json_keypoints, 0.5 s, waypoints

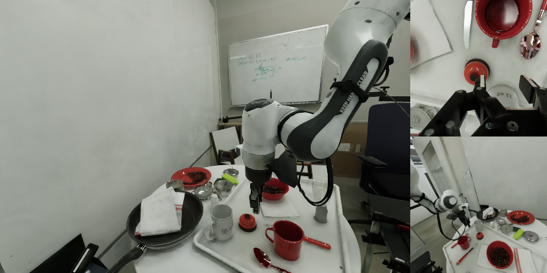R 535 90 159, 5 -14 -99, -12 98 -15, 48. Camera 396 562 527, 55 -80 -25, -83 -55 -7
{"arm": {"points": [528.5, 107.1, 277.2, 538.8, 56.5, 163.7, 530.8, 123.2, 153.6]}}

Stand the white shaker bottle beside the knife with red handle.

{"arm": {"points": [625.7, 68.2, 255.1, 630.9, 22.0, 138.5, 623.4, 94.5, 132.4]}}
